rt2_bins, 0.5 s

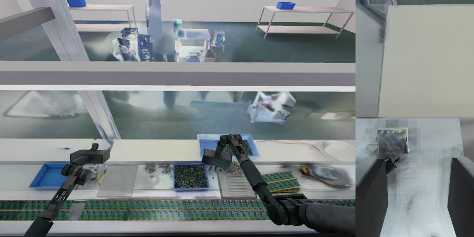R 556 -228 23, 0 1 -100, -25 -97 -1, 27. L 606 416 152, 75 2 -66, 0 -100 -3, 80. Base. Camera 106 -2 893, 71 -2 -70, -1 -100 1

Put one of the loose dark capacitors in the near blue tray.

0 127 140 123 128 128 128 167 128 128 128 128 128 128 1 128 128 128
